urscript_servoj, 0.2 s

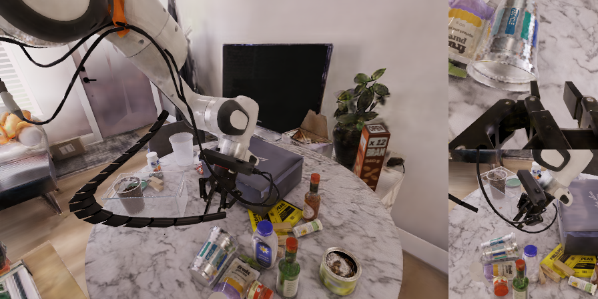R joints -2 37 -3 -103 -2 105 -26, 475 -62 110, -59 -2 -81, -31 93 20, 32. Camera 152 -415 573, 66 58 -47, 63 -77 -7
servoj([-0.0422, 0.6493, -0.0558, -1.7949, -0.0400, 1.8354, -0.4619])
rq_move(162)

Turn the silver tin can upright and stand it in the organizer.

servoj([-0.0777, 0.7440, -0.0536, -1.7444, -0.0067, 1.8343, -0.4786])
